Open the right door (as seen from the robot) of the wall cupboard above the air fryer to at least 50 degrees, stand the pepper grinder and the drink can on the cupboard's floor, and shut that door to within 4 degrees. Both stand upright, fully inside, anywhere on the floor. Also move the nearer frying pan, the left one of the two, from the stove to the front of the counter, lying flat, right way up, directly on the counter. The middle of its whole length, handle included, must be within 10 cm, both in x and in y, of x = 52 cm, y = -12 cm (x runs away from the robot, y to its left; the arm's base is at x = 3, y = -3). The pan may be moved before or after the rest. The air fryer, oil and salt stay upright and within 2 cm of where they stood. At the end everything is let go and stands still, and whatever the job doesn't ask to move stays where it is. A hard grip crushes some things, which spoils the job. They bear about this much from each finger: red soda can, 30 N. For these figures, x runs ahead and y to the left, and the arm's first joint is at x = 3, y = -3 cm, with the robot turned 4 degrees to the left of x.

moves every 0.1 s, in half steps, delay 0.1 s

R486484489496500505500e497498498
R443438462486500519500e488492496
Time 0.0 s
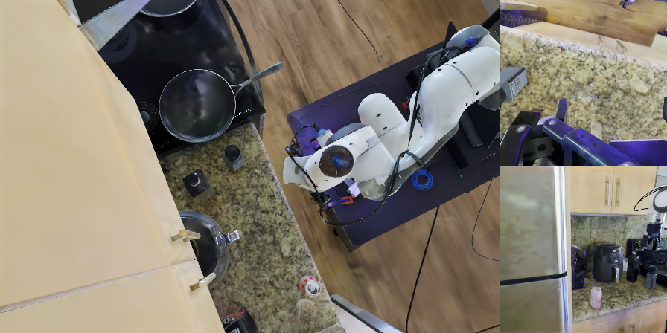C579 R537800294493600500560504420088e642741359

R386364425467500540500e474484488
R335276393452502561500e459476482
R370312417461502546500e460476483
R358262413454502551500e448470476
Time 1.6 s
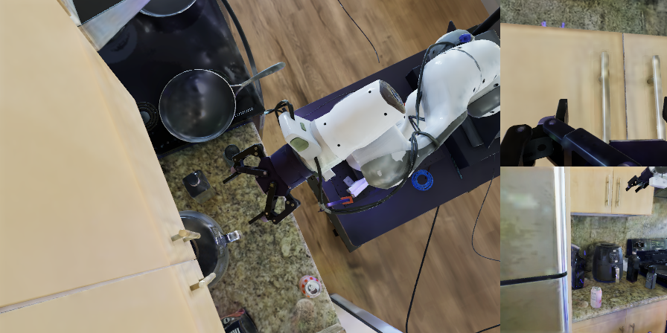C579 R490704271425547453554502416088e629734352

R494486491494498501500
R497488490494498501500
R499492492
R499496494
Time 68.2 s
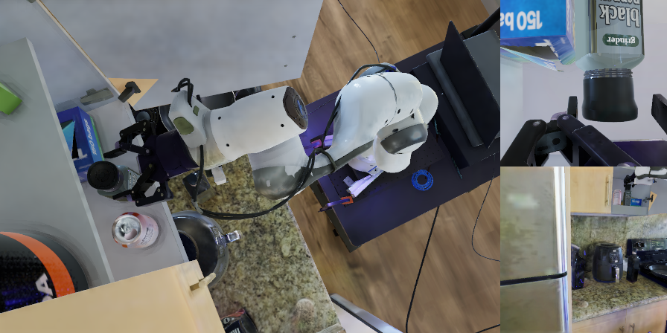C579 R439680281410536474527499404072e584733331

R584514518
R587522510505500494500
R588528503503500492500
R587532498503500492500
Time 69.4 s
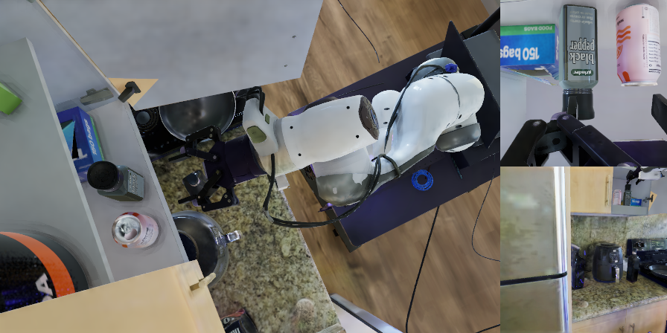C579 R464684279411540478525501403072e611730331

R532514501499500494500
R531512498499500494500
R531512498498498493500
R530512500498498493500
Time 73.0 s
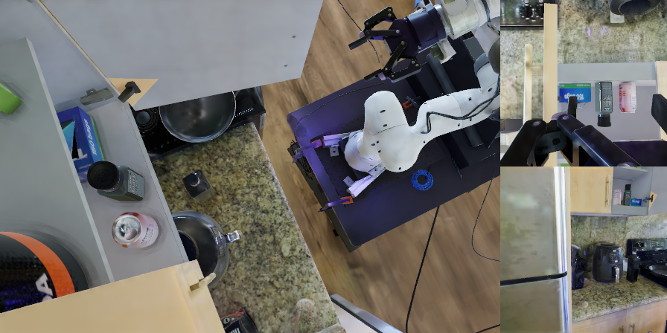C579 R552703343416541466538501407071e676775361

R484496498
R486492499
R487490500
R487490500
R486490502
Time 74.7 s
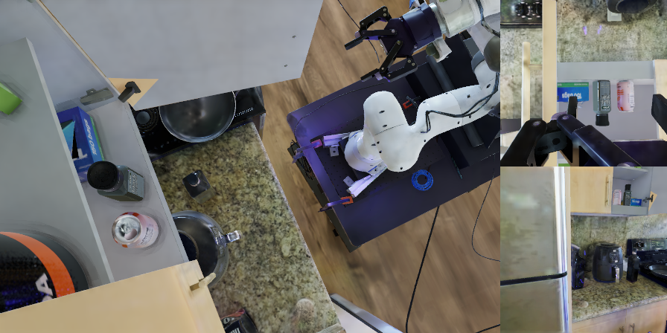C579 R550702343416541464539500408071e674774364

hold
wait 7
R480504520500490500500
R458510539501480498500
R458510539501480498500
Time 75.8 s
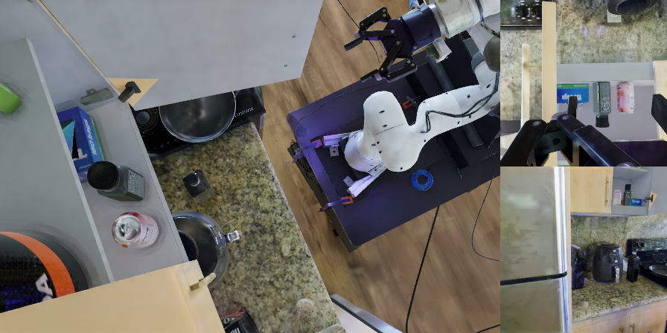C579 R549703344416542464539500408071e674774365

R445508544503470500500
R439506544502462501500
R432506551503458502500
R446502539502464501500
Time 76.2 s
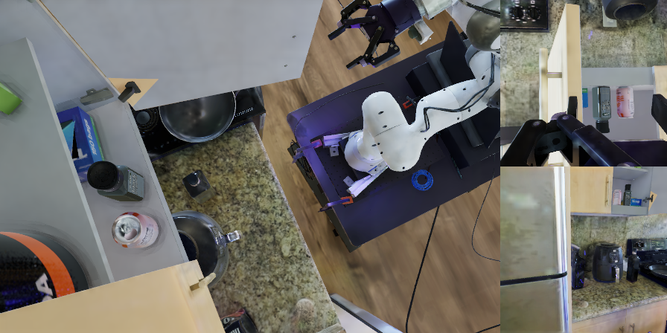C579 R541706353422543454550499413071e668771373

R444500541502464501500
R443500542503464502500
R438502553505462504500
R449500542503468502500
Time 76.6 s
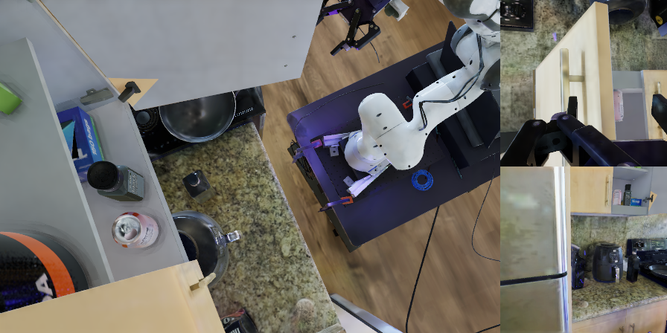C579 R532708360431544443563498422071e659768383

R443500542503466502500
R440500543503464502500
R433502552505462504500
R444498541502468504500
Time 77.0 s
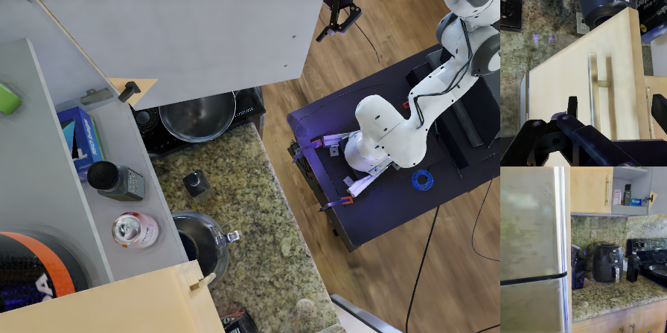C579 R525710368440545434574498432071e648765391

R433496532502468504500
R426496525502466504500
R415500526504462505500
R433496520504470505500
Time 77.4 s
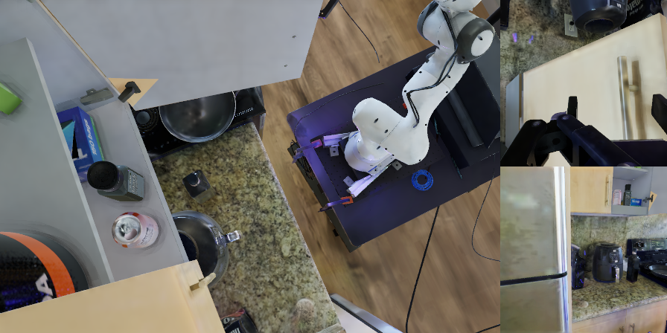C579 R517712373449545427582497442071e635763397

R426492499501470506500
R423492482501472506500
R415494474502472507500
R430494477502476507500
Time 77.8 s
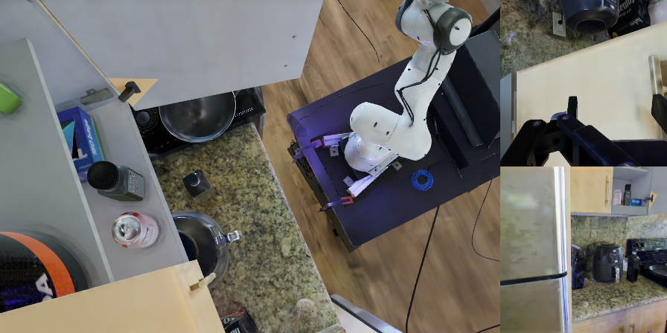C579 R506712373460546421588497453071e620760400

R431492466501478506500
R432490457501480506500
R433492452501482506500
R431492446501482506500
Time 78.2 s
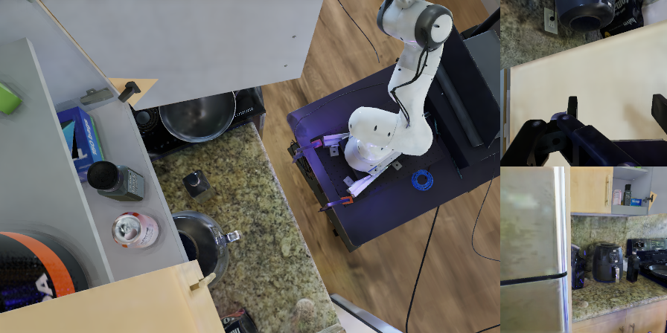C579 R494712367468546417592497462071e605757400

R430494443500482507500
R448494446500488507500
R464494451500494507500
R483492460500502507500
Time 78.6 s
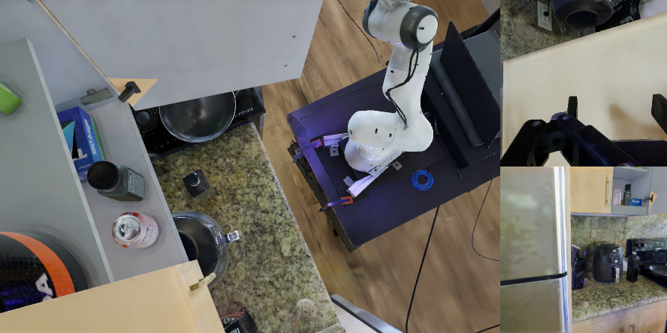C579 R487713359472546416594497467071e597756398

R492494467500506507500
R501498466498508506500
R506502465499510504500
R510504460498512503500
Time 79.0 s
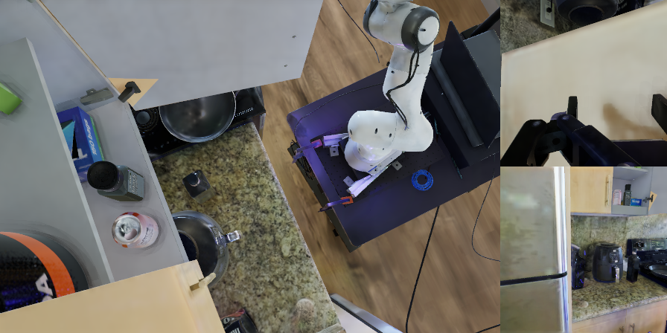C579 R485711355469547417594499465071e598754397

R511506456498512503500
R510508443496514502500
R510508433496516502500
R511508416496520502500
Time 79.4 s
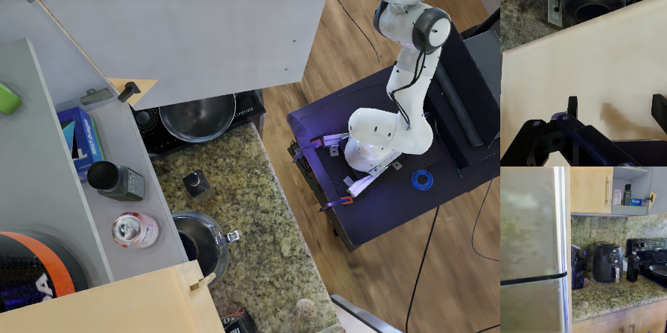C579 R486711351463547420591500458071e605753396

R512508404496522502500
R509510394496526502500
R504512391496528502500
R501514406497526500500
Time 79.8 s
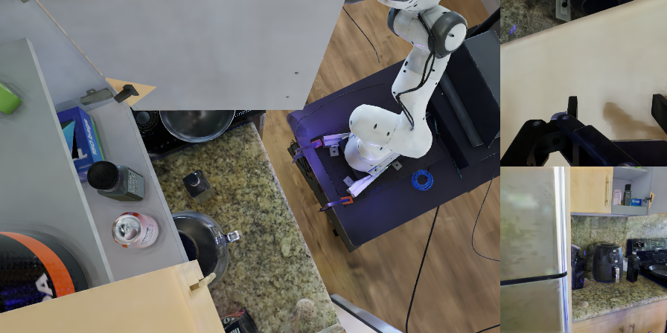C579 R487710337452546425584500446071e615751393

R492516407497526500500
R484514408499528502500
R481512418499528502500
R474512415499530502500
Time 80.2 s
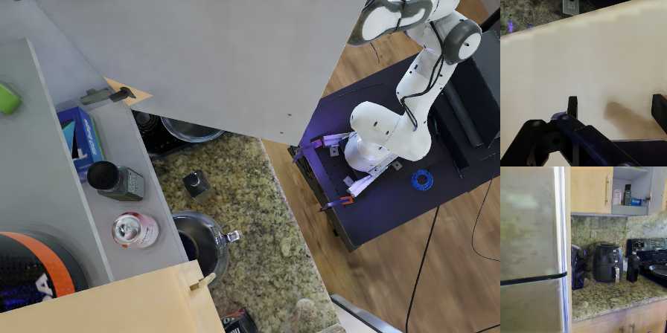C579 R486710323443546432577500436071e621748388

R468512413499530502500
R466510422499528502500
R457510420499530502500
R450510423499532502500
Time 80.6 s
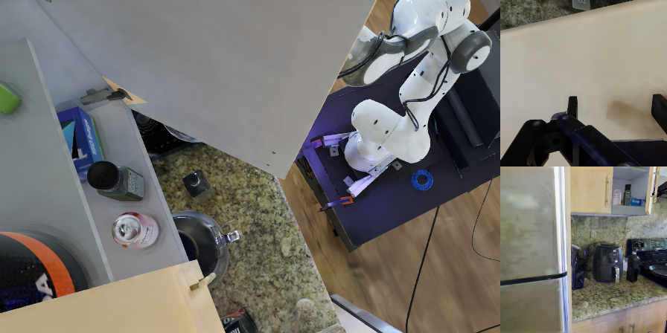C579 R483710312435546439569500427071e624743381

R449508432499530502500
R442508431499530502500
R435506434500532503500
R443502450500528503500
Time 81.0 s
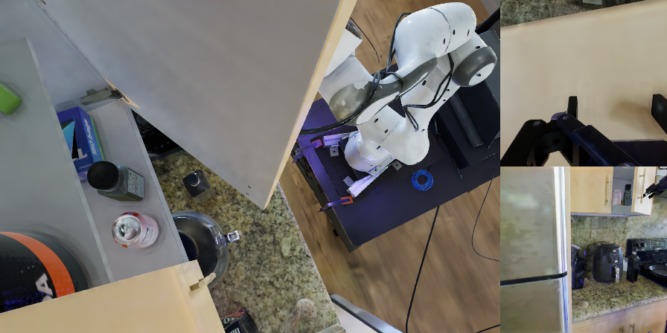C579 R476712299427546450556499417071e623737369

R438500453500526503500
R432494457499528502500
R430488463498528503500
R429486464499526504500
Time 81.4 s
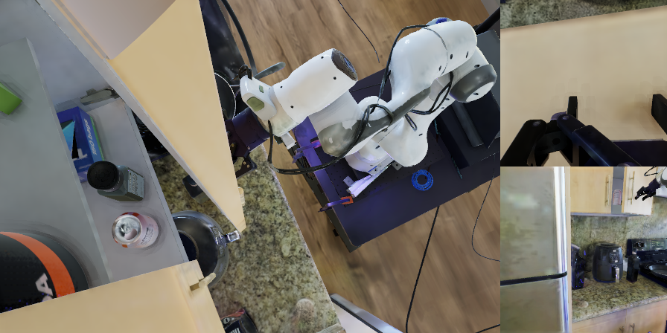C579 R470713292422547459547500412071e620733360

R431486468499522504500
R436486475499520504500
R452486487498514506500
R459484492498512506500
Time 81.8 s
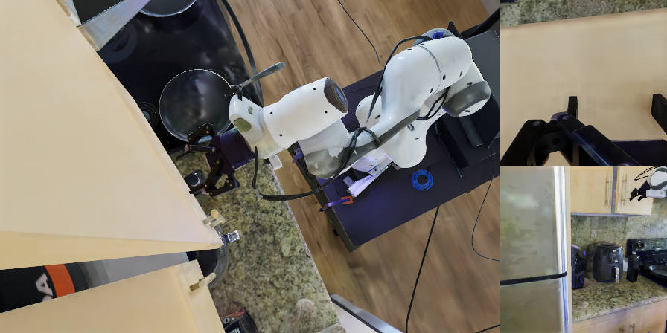C579 R462714285418548468536500407071e615731351

R465484496498510506500
R473484500496510505500
R474484498496508505500
R474484498499508504500
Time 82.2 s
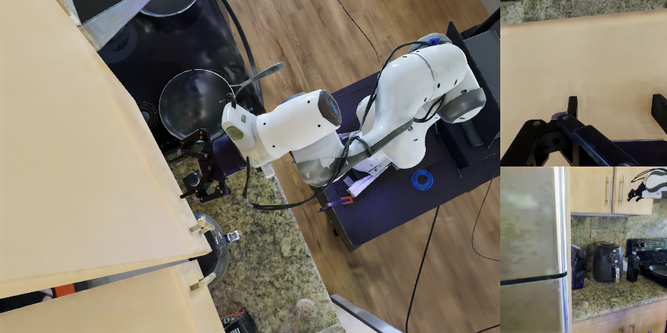C579 R459714284417547471533500405071e612730347

R476484499499506504500
R476484499499506504500
R476484499499508504500
R476486499499508504500
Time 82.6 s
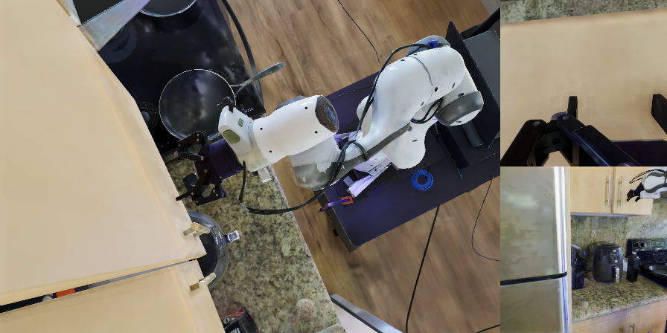C579 R457713283416547473531500405071e610730346

R476486499498508503500
R480486500498506503500
R483486502
R488486503
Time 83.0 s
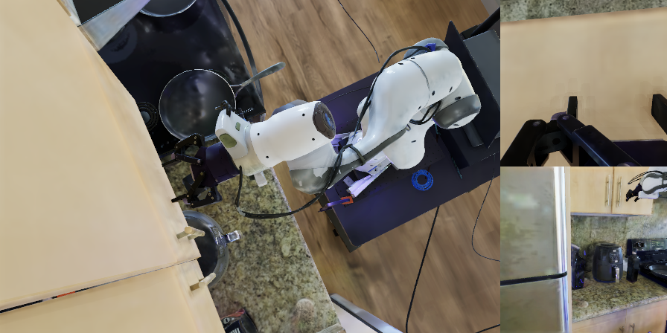C579 R455713282415547475528500404071e609729344

R491486506
R491488506
R494490505
R493494502
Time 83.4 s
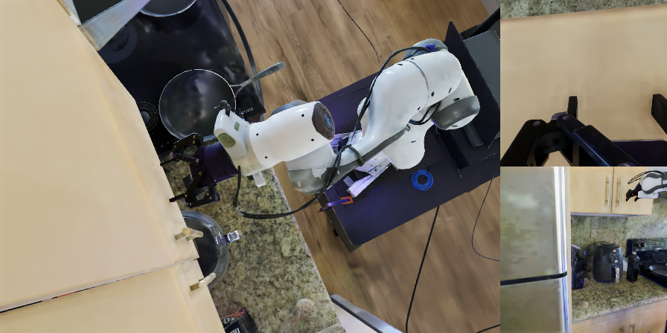C579 R454712283415546475528500404071e608729344

R494496501
R496498499
hold
hold
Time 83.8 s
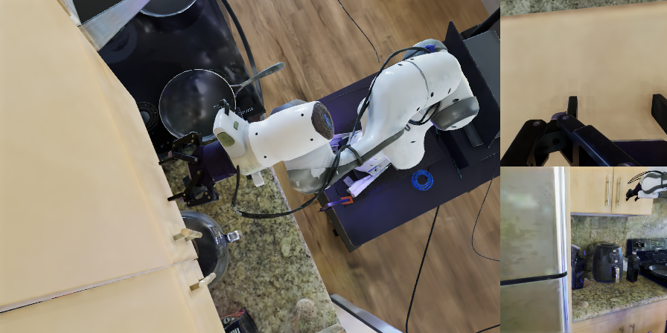C579 R454712283414546476527500404071e608729343

hold
hold
R520502513e522502514
R563512540e563508540
R606524562e606518565
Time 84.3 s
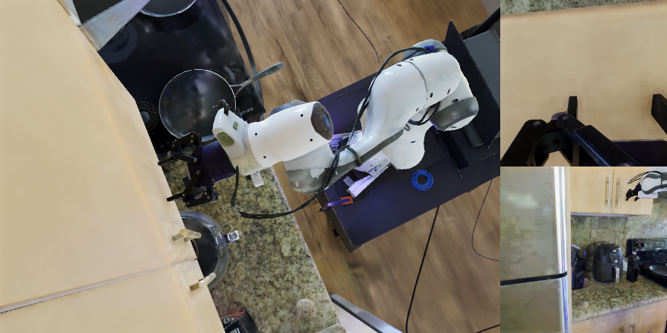C579 R453711283414545476527500404071e609730344

R622534567e622524574
R610534553e609522564
R583534532
R552532517
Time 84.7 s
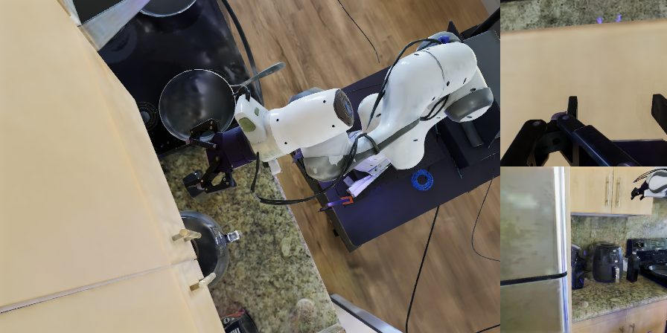C579 R465712291414544476526500404071e618731350

R530528507
R519524504
R519518504
R518514506
